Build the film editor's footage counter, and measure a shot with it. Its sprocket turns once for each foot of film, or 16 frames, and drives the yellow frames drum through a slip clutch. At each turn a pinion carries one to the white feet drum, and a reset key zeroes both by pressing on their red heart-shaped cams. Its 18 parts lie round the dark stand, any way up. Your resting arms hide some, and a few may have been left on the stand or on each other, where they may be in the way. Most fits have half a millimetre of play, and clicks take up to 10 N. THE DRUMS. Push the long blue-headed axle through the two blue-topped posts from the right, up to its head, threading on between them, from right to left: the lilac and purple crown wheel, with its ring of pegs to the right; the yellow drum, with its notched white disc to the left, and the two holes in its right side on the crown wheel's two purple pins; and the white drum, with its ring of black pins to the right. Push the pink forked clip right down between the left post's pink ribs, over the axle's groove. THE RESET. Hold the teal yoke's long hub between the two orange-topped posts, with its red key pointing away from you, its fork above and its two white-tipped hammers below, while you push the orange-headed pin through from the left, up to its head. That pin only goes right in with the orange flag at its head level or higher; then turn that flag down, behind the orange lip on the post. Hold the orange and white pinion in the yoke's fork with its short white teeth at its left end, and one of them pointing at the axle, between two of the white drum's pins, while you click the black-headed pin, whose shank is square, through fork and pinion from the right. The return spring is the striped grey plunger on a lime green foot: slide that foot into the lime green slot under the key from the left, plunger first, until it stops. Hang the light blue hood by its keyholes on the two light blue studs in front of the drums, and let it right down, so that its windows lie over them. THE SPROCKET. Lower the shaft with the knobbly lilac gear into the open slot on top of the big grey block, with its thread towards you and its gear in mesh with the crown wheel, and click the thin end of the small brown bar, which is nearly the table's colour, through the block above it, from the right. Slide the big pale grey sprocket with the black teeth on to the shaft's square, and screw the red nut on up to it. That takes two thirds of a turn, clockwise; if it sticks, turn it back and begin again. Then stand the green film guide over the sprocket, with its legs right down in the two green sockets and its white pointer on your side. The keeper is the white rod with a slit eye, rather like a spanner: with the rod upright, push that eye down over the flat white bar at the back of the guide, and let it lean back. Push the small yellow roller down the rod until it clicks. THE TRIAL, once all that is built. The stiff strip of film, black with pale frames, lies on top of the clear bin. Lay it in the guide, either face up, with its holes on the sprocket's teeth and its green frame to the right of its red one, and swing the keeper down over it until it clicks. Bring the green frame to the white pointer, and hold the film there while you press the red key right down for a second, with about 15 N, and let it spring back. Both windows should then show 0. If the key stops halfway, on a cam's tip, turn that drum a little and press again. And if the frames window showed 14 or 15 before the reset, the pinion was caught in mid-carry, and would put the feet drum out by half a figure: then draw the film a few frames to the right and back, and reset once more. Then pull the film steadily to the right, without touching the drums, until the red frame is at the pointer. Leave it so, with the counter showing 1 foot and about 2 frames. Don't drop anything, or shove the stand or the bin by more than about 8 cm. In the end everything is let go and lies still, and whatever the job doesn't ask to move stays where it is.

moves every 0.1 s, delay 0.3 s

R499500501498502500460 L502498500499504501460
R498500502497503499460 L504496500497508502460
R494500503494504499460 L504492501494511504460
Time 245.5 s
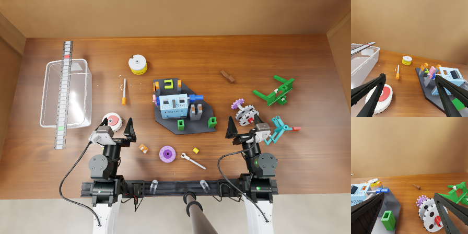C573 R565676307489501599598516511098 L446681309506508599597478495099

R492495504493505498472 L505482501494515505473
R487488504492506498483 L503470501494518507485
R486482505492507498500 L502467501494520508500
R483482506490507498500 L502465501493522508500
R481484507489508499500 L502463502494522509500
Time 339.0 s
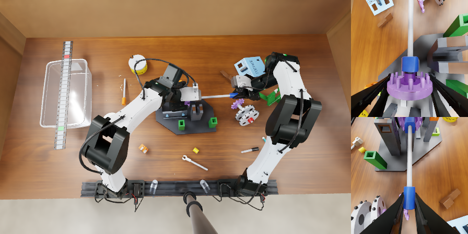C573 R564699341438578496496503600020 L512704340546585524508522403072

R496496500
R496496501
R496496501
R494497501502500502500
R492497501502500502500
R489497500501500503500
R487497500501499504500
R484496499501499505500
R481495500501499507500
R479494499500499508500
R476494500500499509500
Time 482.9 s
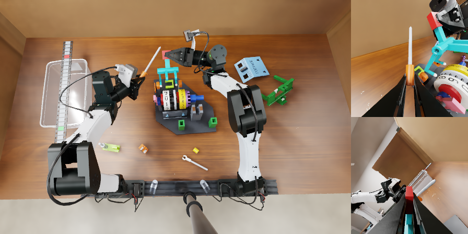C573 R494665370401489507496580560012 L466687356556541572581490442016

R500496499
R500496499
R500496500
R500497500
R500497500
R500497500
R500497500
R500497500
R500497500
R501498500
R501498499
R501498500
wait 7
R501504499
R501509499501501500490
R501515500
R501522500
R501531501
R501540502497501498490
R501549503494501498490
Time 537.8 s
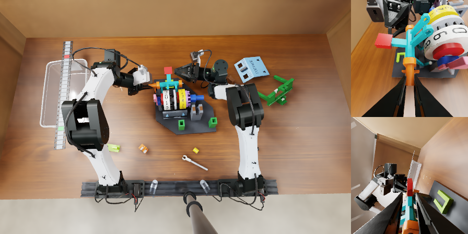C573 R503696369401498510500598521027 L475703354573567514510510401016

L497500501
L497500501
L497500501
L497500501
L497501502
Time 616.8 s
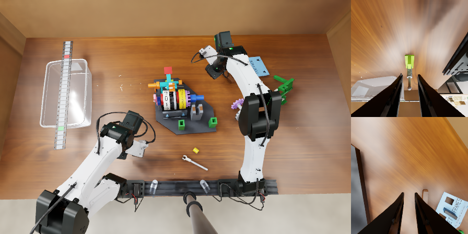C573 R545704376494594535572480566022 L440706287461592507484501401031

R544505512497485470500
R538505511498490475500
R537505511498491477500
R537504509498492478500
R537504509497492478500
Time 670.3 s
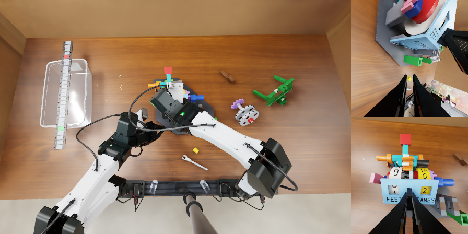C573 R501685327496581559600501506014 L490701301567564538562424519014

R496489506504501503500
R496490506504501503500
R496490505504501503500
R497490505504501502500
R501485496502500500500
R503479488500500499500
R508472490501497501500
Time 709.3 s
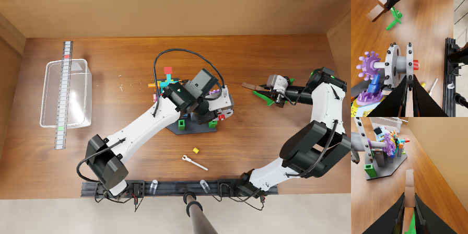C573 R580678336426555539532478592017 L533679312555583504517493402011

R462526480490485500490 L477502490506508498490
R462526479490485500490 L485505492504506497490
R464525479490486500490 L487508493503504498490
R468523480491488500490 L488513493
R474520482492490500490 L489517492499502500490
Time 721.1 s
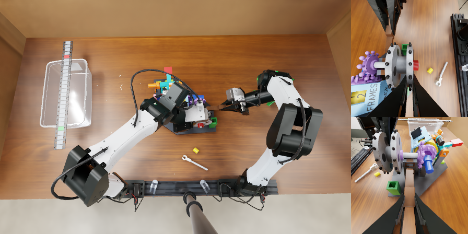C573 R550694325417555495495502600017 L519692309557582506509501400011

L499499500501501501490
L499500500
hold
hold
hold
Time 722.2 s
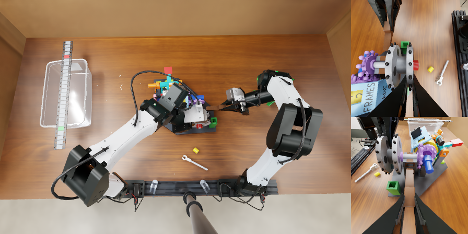C573 R550694325417555495495502600017 L518693309556583506508501400011

L500507503500498509490
L500505503501498509490
L500505503501498508490
L500504503500498508490
L500505502500498508490
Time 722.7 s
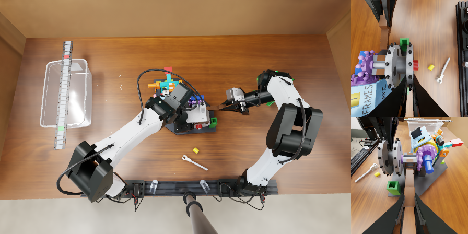C573 R550694325417555495495502600017 L518695309549587505508501400011

L501504503500498508490
L502504503500498507490
L502503503500498505490
L502502502501497504490
L501500502501497503490
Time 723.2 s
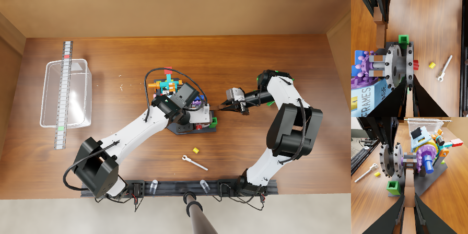C573 R550694325417555495495502600017 L519697309541591504507502400011

L501500502500498503490
L500500502500498502490
L501500502
hold
hold
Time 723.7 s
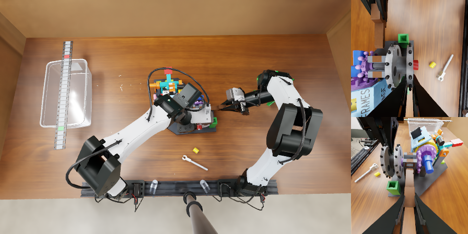C573 R550694325417555495495502600017 L519697309539592504507502400011

hold
hold
hold
R497500500500500499490
R494501501500500498490 L499500500
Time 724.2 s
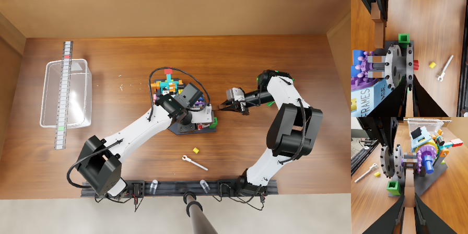C573 R550694325417555495495502600017 L519697309538592504508502400011

R492500500500499497490 L500499500
R492499499499500497490
R495499499500500497490 L500498501
R498498499500501497490
R500498499
R501498499
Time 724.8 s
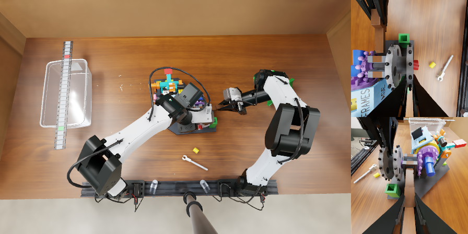C573 R547695326417556493493502600017 L519697309538593504508501400011

R501498499
R501498499
R501497498
R500497497
R500499497
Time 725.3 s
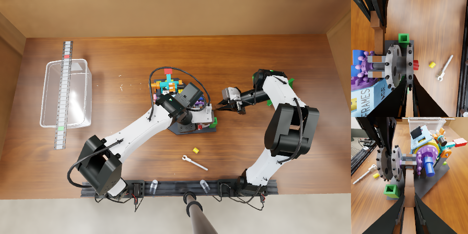C573 R547695326418557493494503600017 L519697309537593504508501400011

R500501497
R500502498
hold
hold
hold
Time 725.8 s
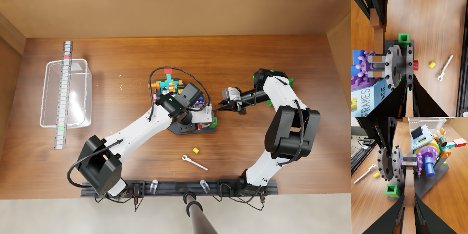C573 R547694325419558494494502600017 L519697309537593504508501400011

hold
R498500501
R496500501
R494499500
R493499499
R492498500
R490498500
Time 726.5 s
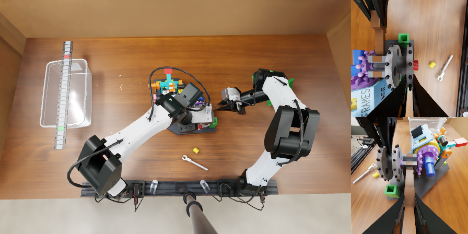C573 R546694326419558494494502600017 L519697309537593504508501400011

R488498499
R488499498
R488499498
R489499498
R489499498499501502490
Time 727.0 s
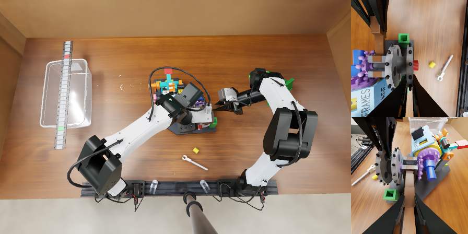C573 R542694325419559494493501600017 L519697309537593504508501400011

R489498498
R490498498498501503490
R490497498498500503490
R490496497498500503490
R490496498498500504490
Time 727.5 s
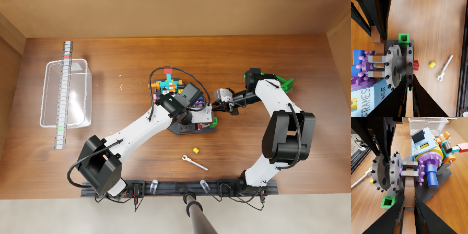C573 R539694325419559494493501600017 L519697309537593504508501400011

R491495498498500504490
R490494497499500505490
R488494497499500505490
R487493496499499505490
R488493496498499505490
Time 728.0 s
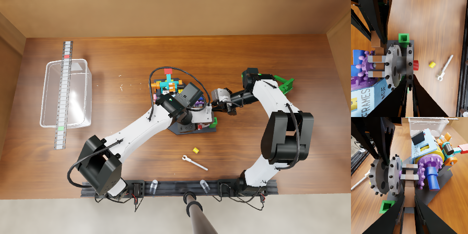C573 R537694325419558494493501600017 L519697309537593504508501400011

R489493497498499505490
R489493497499499505490
R489493497499499505490
R489493497499499505490
R489493497499499505490
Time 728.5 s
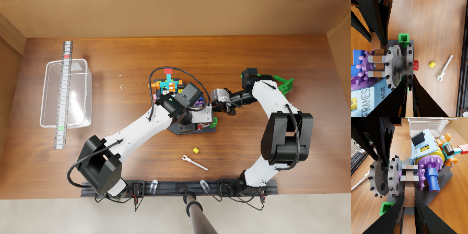C573 R536694325419558494494502600017 L519697309537593504508501400010

R490494497499499505490
R491494497499499505490
R492494497499499505490
R493494497499499505490
R494494498499500505490
R494494498499500505490
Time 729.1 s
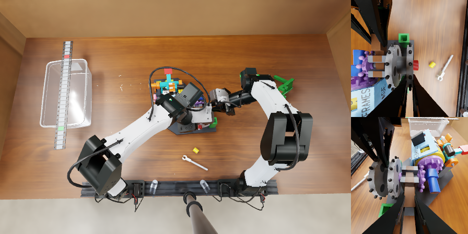C573 R535694324419558494493502600017 L519697309537593504508501400010

R494494497499499505490
R494494498499499505490
R494494498500499505490
R494494498499500505490
R494494498499500505490
R494494498499499505490
R494494498499499505490
R495494498500500505490
R493494498500500505490
R490494498499500505490
R489494498499499505490
R487493497499499505490
R486493497499499505490
R485493496499499505490
R486493496499499505490
R488493497499499505490
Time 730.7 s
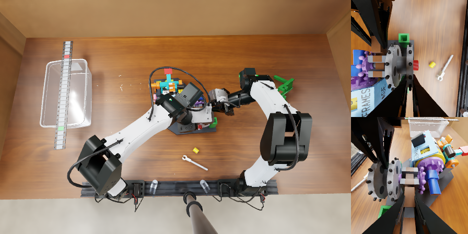C573 R534694324419558494493502600017 L519697309537593504508501400010

R490493497499499505490
R490493497500499505490
R491493497500499505490
R491493497500499505490
R491493497500499505490
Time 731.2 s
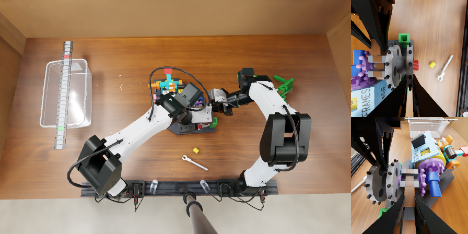C573 R533694324419558494494502600017 L519697309537593504508501400010

R490494497500499505490
R491493497500499505490
R491493497499498505490
R491494497500498505490
R491493498500498505490
R491494497500498505490
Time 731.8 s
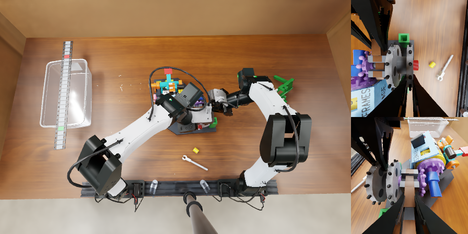C573 R533694324419558494494502600017 L519697309537593504508501400010

R491493497500498505490
R491493497500498505490
R493495498500499504490
R496497499500499502490
R498498500
R498498500500499501490
R501500501501500500490
R503501502
R503501502
R503501502
R503501502
R503501502
R503501502
R503501502
R503501502
R503501502
R503501502
R502501502
R502501502
R502501502
R502501502
R502501501500501499517 L500500500500500500516
R502501501500501499517 L500500500500500500516
R502501502500501498513 L500500500500500500512
R506506501500500495500
R507508501500500494500
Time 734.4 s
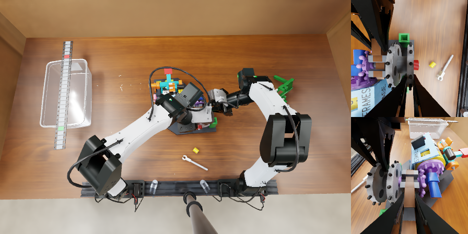C573 R532692324416554494494501600033 L518697309537593505509502400025

R507508502501500494500
R506507502501500494500
R505506502501500495500
R511498500500500497500 L495493497499500500500
R516490498499500499500 L489485495498500501500
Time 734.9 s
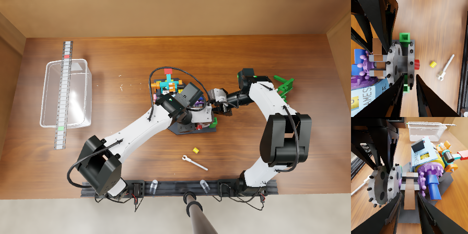C573 R533693324417556494494502600033 L518697309537593505509502400025

R521482506499503500500 L489476495
R525479513500506499500 L492470499501501500500
R523477523499511499500 L498473491503506502500
R521475530497516499500 L504479484503510505500
R515480524495515500500 L505487486503509505500
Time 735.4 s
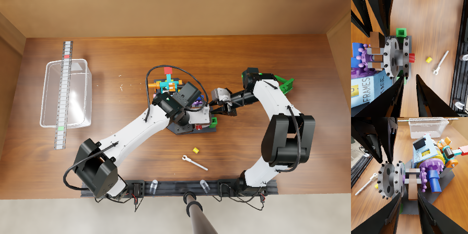C573 R537690323419558493495506600033 L515693306533594502509499400025

R516479522492518501500 L511491480504512506500
R518475524490521501500 L512494475505514509500
R515477521492518501500 L511496479504512508500
R517474520491520502500 L513505478505513508500
R519472520490522503500 L514514475505514510500
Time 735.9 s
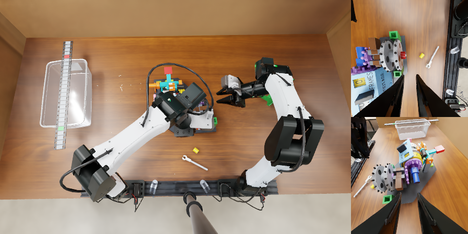C573 R545681334420560507515508599033 L515685298526597500496501400025

R516475517493518502500 L511515479503512509500
R516475515493517503500 L509525480502511510500
R515475513493517503500 L509534481502511511500
R517474514494518503500 L510540477502512511500
R518475513493518503500 L506548474501511513500
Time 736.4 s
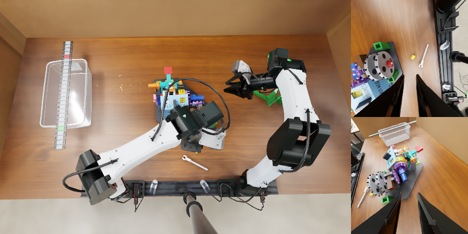C573 R551675340422560518534517593033 L520684289521598502481506402025

R518474512493518504500 L503551475500511513500
R518473512494518504500 L501551477500510513500
R521474511492520504500 L500552477500510513500
R523473512491522505500 L499553476500510514500
R518477509494517504500 L496541483500507512500
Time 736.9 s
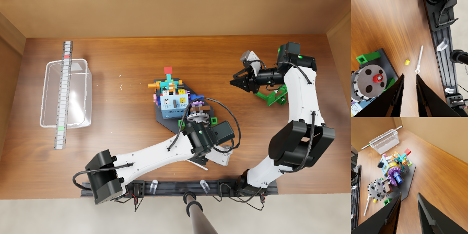C573 R557669345425560527551527582033 L526694280513599502466506406025

R518479508493518504500 L494537486500506511500
R520479508492519505500 L493533488500505509500
R525478510490523506500 L493530489500505509500
R527479510489524506500 L491526491499503508500
R526483508488524507500 L492520495500502507500
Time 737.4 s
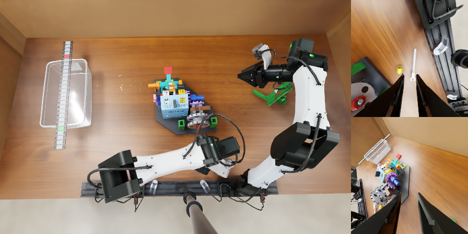C573 R565665349429561535565539565033 L528705273505600501458504410025

R526485508488524507500 L493518496500502506500
R526489507488524508500 L493517496500502506500
R526490507488524508500 L493517496499502506500
R526492506487524509500 L494515496499502505500
R526493506487524509500 L496509498500501503500
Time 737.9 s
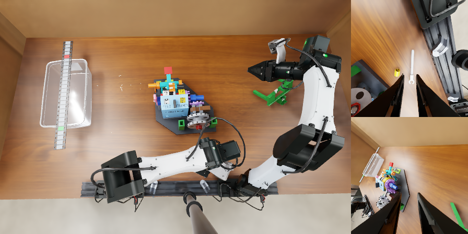C573 R574662352436563544577552538033 L527708272503600501456503410025

R527496506487524509500 L499504499
R527499506487524509500
R527502505486523509500
R527504505486523510500
R527507505486523510500
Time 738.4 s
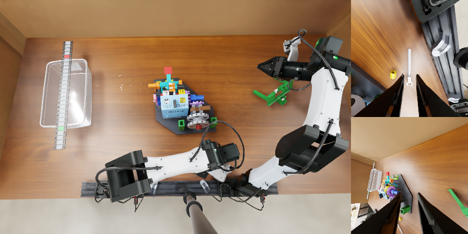C573 R585662353444565551577564502033 L526712271498600501454500411025

R527511505485524511500
R527513504485524511500
R527515503485524511500
R527517502484523512500
R526520501484523512500
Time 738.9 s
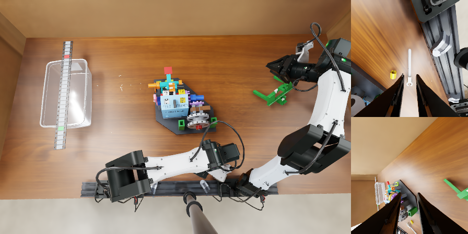C573 R593664353450568554567570474033 L526712271498600501454500411025

R526521500484523512500
R525519499485524512500
R525521498485524512500
R524524497484524513500
R523529495483524513500
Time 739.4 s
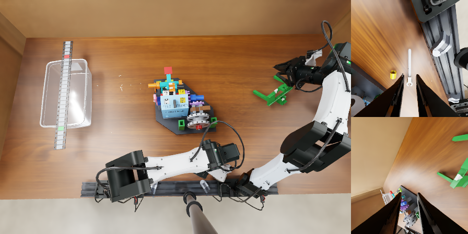C573 R602669353456571554547570446033 L526712271498600501454500411025

R523531495483524513500
R523530493483524513500
R523530493483524513500
R522530492483524513500
R522531492484524513500
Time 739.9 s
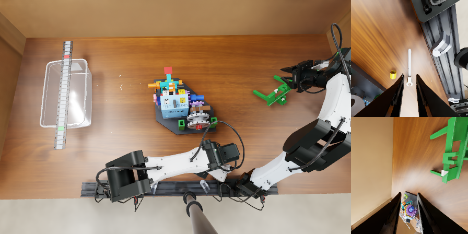C573 R609675351461575554521564426033 L526712271498600501454500411025

R520530491485523513500
R518528491486521512500
R515525492488518510500
R511520494491513507500
R509518494492511506500
